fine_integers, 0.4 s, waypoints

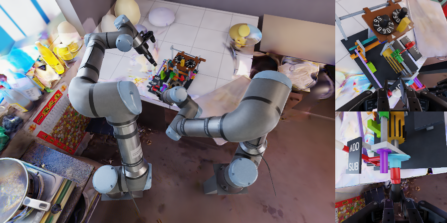R 482 52 100, 45 31 -84, -45 -73 -51, 16. L 668 84 219, -10 -46 -88, -91 -31 27, 27. Camera -122 18 1068, 47 0 -89, -4 -100 -2
48221,5248,9990,-25216,7934,-4865,1598,66832,8385,21883,22221,-14890,2461,2743

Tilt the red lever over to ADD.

47660,4044,8788,-25249,7820,-4982,1,67378,7178,23280,25480,-10290,3182,2698
